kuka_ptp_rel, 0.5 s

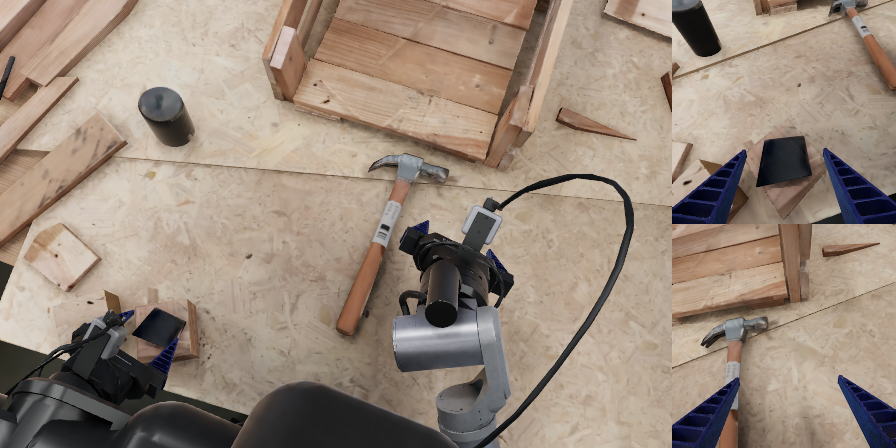R joints -18 -7 27 -117 10 84 -53, 431 -88 132, 68 4 -73, -5 -99 -10, 103. L joints 14 92 -83 -140 -77 65 -33, 135 293 131, 76 -13 -64, -17 -99 0, 79. Camera 149 4 1120, 23 9 -97, 36 -93 0

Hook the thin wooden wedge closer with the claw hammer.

R: PTP_REL {A1 -4.89, A2 0.06, A3 23.28, A4 15.81, A5 17.25, A6 -1.54, A7 28.09}
L: GRIP(79.9)
